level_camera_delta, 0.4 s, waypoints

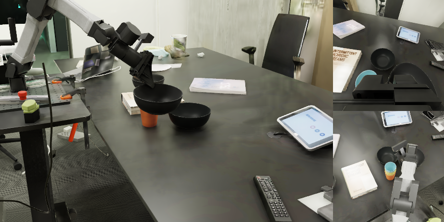R -57 365 1207, 77 60 20, 37 -17 -91, 3. Camera 556, 0 36 93, 100 0 0

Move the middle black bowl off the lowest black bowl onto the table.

R481575460493492491497
